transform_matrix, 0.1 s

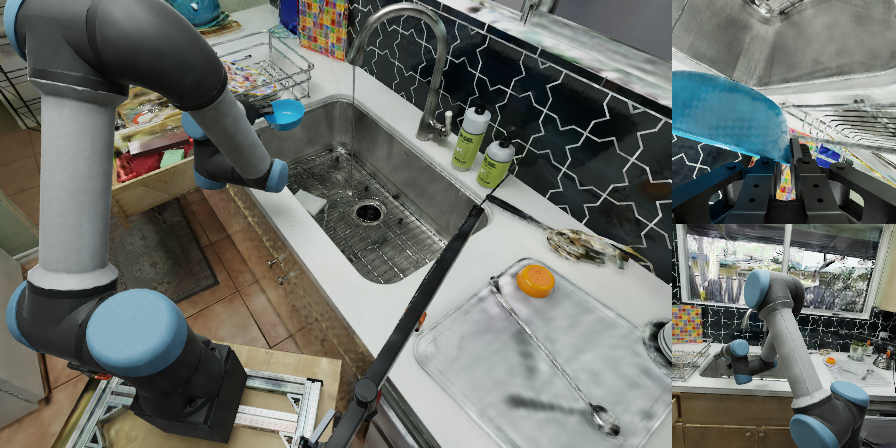R 696 20 127, 87 -20 -45, 7 95 -30, 7. Camera -179 -315 734, 63 10 -77, 15 -99 0
matrix: -0.493 0.068 0.867 0.696 -0.229 0.952 -0.205 0.020 -0.839 -0.299 -0.454 0.127; gripper: 0.007

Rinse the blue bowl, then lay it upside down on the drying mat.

matrix: -0.495 0.074 0.866 0.733 -0.226 0.951 -0.210 -0.042 -0.839 -0.300 -0.454 0.136; gripper: 0.000
